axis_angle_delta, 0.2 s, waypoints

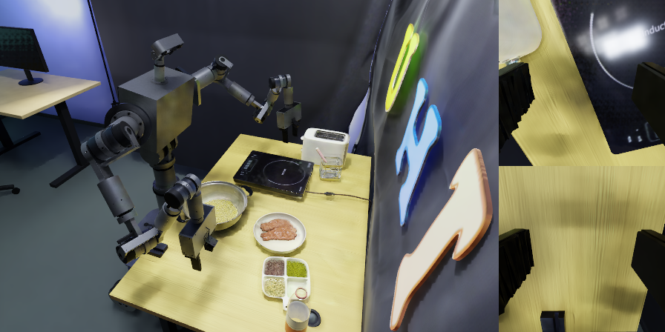R 347 -459 147, 2 -1 -100, -1 -100 1, 72. L 441 341 189, 12 2 -99, -37 -93 -6, 72. Camera 705 -1009 939, -28 78 -56, 94 34 0

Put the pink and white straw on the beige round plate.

right position: 0.0 0.0 0.0
left position: 2.4 -2.9 0.7; rotation: 0.44 0.01 -0.90 5.5
